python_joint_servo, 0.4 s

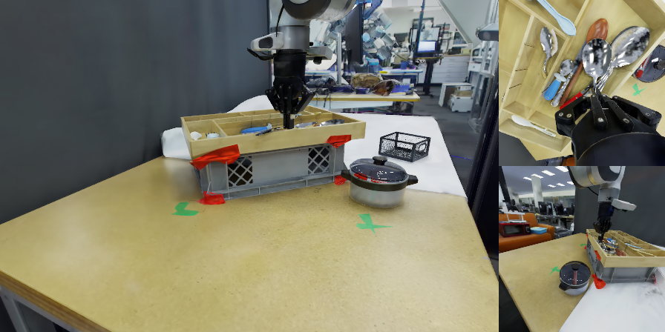R joints -11 39 11 -89 -9 127 -87, 705 -29 160, 0 0 -100, -100 3 0, 7. Camera 322 575 315, 61 -71 -35, -77 -64 -4
arm.servo_j([-0.196, 0.680, 0.192, -1.550, -0.154, 2.223, -1.515])
arm.gripper.move(0.007)

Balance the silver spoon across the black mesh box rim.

arm.servo_j([-0.233, 0.557, 0.184, -1.572, -0.126, 2.117, -1.507])
arm.gripper.move(0.000)
